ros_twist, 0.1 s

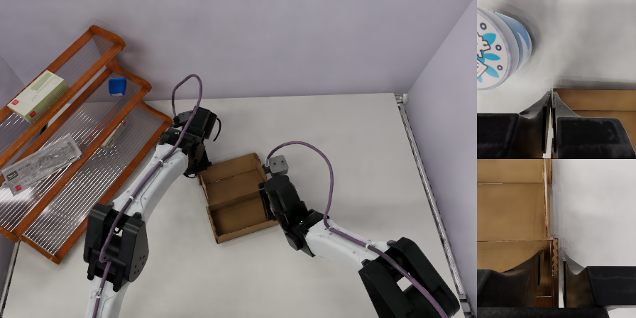R 399 -104 21, 73 16 -67, 25 -97 5, 27. L 495 105 34, 41 10 -91, 27 -96 2, 5. Camera 58 13 918, 46 -3 -89, -4 -100 1

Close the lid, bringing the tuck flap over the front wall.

right_twist: {linear: {x: 0.000, y: 0.000, z: 0.000}, angular: {x: 0.00, y: 0.00, z: 0.00}}
right_gripper: {position: 0.028}
left_twist: {linear: {x: 0.002, y: 0.002, z: 0.004}, angular: {x: 0.00, y: 0.00, z: 0.00}}
left_gripper: {position: 0.004}
